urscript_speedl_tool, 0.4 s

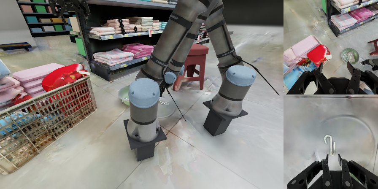R 156 573 845, 1 100 0, -66 0 -75, 38. L -321 25 669, -14 87 47, 95 -2 32, 87. Camera 632, 0 54 84, 100 0 0

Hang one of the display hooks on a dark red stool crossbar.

speedl(in_tool([0.003, 0.000, 0.066, 0.00, 0.00, 0.00]), a=5) # right
rq_move(146) # right
speedl(in_tool([0.000, 0.000, 0.000, 0.00, 0.00, 0.00]), a=5) # left
rq_move(1) # left
